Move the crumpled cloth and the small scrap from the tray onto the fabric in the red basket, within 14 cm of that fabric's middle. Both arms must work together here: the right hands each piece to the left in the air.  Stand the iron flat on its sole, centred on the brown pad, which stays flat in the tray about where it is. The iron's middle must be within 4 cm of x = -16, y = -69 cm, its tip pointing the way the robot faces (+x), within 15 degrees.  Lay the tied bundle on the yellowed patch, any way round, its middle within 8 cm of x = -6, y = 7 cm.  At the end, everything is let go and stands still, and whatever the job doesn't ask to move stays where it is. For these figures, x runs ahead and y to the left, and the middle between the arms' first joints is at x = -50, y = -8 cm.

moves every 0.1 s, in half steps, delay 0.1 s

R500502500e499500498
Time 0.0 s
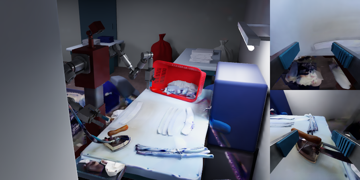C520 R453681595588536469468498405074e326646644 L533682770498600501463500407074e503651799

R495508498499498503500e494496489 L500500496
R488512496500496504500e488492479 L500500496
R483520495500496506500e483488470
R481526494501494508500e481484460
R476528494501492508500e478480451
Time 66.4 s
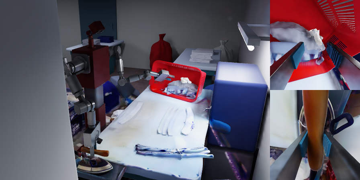C520 R440702541499600501480501402027e402577558 L596677828588531536547433442051e469671782

R500504500
R500504500
R500506500
R500506500
R498504501
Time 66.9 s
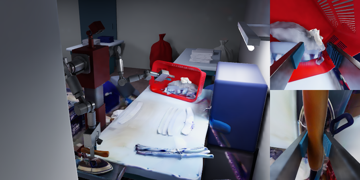C520 R440703541499600501480501402027e403578558 L596677828588531536547433442051e469671782

R500504500
R500500500
R500500500
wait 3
R500500500500500500514
R500500500500500500511
hold
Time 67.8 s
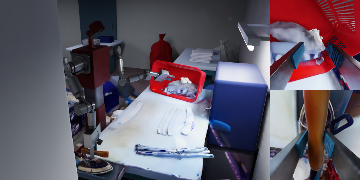C520 R440704541499600501480501402037e403578558 L596677828588531536547433442051e469671782

hold
hold
hold
hold
R500474500500500500514
R500448500500500500514
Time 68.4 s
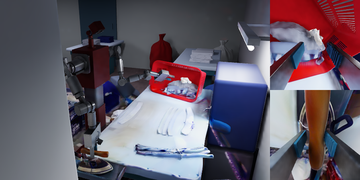C520 R440704541499600501480501402038e403578558 L596677828588531536547433442051e469671782

R502422499500500500526
R500404500500500500522
R500444500499500498505
R504486499
hold
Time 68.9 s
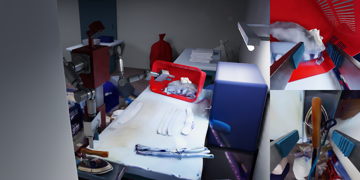C520 R442685541501600501480501402074e396568560 L596677828588531536547433442051e469671782

hold
hold
R509502495497500499500e509502501
R534508481492500495500e525504504
R570514470486502490500e544508505
R604518464479502484500e565516510
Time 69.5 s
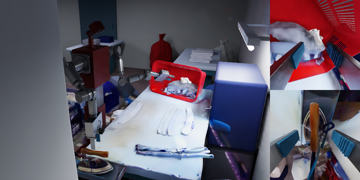C520 R447687538503600496479497402074e400569561 L596677828588531536547433442051e469671782

R635524467475498477500e578522516
R661528481476496470500e589534521
R680532504479496465500e595546527
R690536530484496461500e595558533
R690540560489492459500e591570539
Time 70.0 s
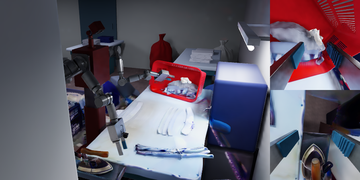C520 R484693532526594477476483404074e419576565 L596677828588531536547433442051e469671782

R680540585497494458500e584576544
R665536606502494459500e573576548
R640532615506496459500e560576548
R612526614510496464500e546570543
R583520599510496471500e533558539
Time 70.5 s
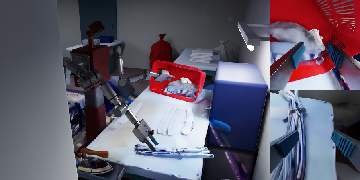C520 R534702557564573477474492404074e441597578 L596677828588531536547433442051e469671782

R559514579509496478500e524544532
R532508546506498487500e513526519
R511502517e505508507
hold
hold
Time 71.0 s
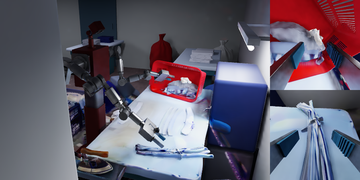C520 R545704571575564482476501403074e447606584 L596677828588531536547433442051e469671782

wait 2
R502504499e504502505
R503514497e506514511
R505528496e507528514
R505538496497500499500e507540519
R506544498497500497500e506548523
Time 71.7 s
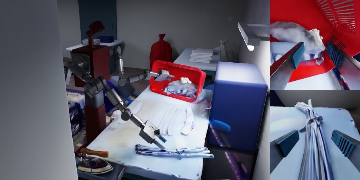C520 R546708570575564481475501403074e448609586 L596677828588531536547433442051e469671782

R504546500e505550526
R503544501499498498500e503546526
R503538501e502542523
R500528504e500532517
R499516503e500518511
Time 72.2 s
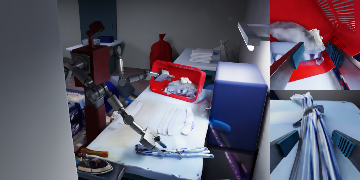C520 R547719569576562481475501403074e449621592 L596677828588531536547433442051e469671782

R500508500e500508506
hold
hold
hold
hold
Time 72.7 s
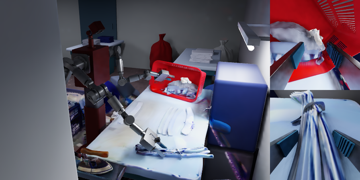C520 R547720569576562481475501403074e449623593 L596677828588531536547433442051e469671782

R500500500500500500460
R500500500500500500460
R500500500500500500460
R500500500500500500460
R500500500500500500460
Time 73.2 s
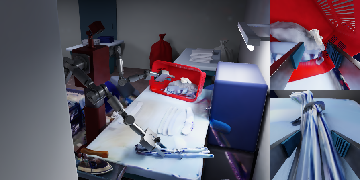C520 R547720569576562481475501403064e449623593 L596677828588531536547433442051e469671782

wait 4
R501498502e499496498
R499490503e500488494
R499482503500498500490e500478487
R500472504e499470481
R499464503e499462479
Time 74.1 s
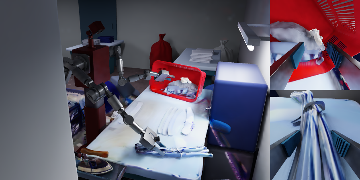C520 R546719571576562482477500403064e449620592 L596677828588531536547433442051e469671782

R499460503501500497490e496460478
R496458501e494458477
R493458498e494458479
R493460498e493460481
R492464496500504500490e492466484
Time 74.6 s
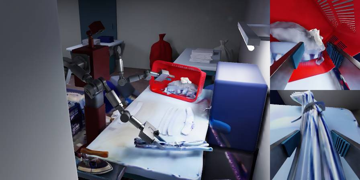C520 R545708571577562483478500403064e448610586 L596677828588531536547433442051e469671782

R492474496e493474488
R497484499e495486493
R500494500e499494496
hold
hold
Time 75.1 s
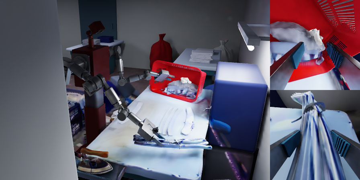C520 R544704571576562482477500403064e447605584 L596677828588531536547433442051e469671782

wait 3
R502498506e500498500
R508500527500494500490e505500507
R514502555502486499490e509502514
R518504583500478500490e514502520
R520504606499474498490e517504530
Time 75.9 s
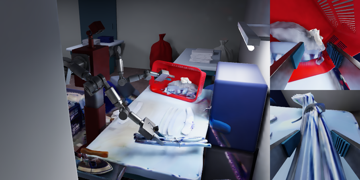C520 R546704579577562487483501402064e448605586 L596677828588531536547433442051e469671782

R518504625501470497490e519504535
R514504642499464498490e521506539
R508504655499462498490e522506543
R501504664502460499490e522506547
R490504670502458499490e521504550
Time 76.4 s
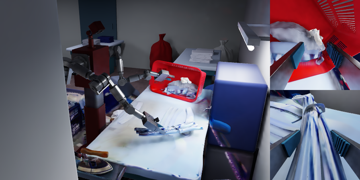C520 R549705616579561512514502401064e453606596 L596677828588531536547433442051e469671782

R477504670499456498490e519504553
R468504667500456500490e517502553
R461504659498456501490e516502554
R454504647498458501490e512502551
R450502636498462501490e510502550
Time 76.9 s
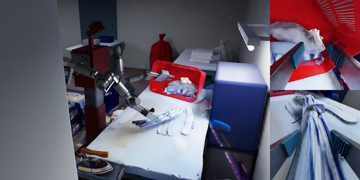C520 R543706656569560540549502413064e458607609 L596677828588531536547433442051e469671782

R450502619497464499490e508500546
R452502601498468501490e505500543
R456502584498474501490e504500535
R463500567498480501490e502500529
R472500546498484501490e501498521
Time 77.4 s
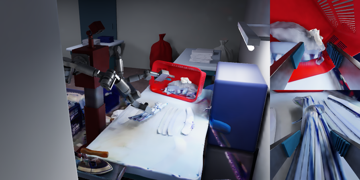C520 R530707688552562559575501434064e460607620 L596677828588531536547433442051e469671782

R484500525500490500490e500500513
R495500508e500500504
R499500503
hold
hold
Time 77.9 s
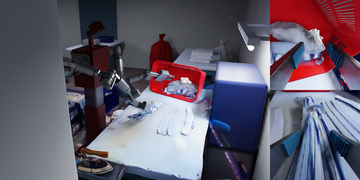C520 R527707693548562562579501438064e460608624 L596677828588531536547433442051e469671782

hold
R502518499e500516504
R504556499e495554515
R498580501e487578524
R493564505e489560521
R493528505e495526508
R497506503
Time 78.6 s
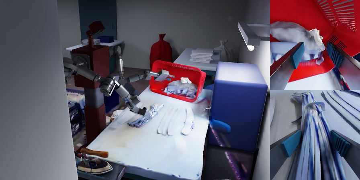C520 R527720693548562562578502438064e458620627 L596677828588531536547433442051e469671782

hold
hold
hold
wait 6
R500498500500500500514
R500498500500500500511
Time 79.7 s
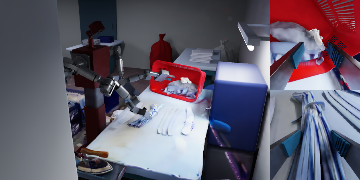C520 R527720693548562563579502438064e458620627 L596677828588531536547433442051e469671782

R499454498500500500506
R499410498
R504396499
R506396498
R504438499
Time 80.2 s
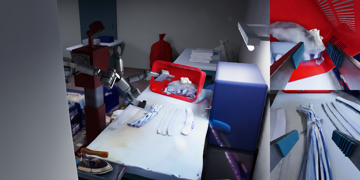C520 R526702694547562563579501439075e460605623 L596677828588531536547433442051e469671782

R502484499e500492487
Re500504489
hold
hold
hold
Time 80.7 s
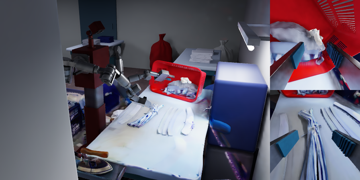C520 R527697694548561563579501439075e460599621 L596677828588531536547433442051e469671782

hold
hold
hold
hold
hold
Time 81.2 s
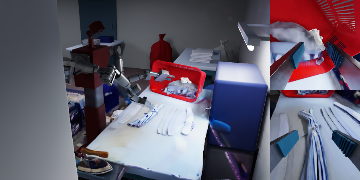C520 R527697694548561563579501439075e460599621 L596677828588531536547433442051e469671782

hold
hold
hold
hold
hold
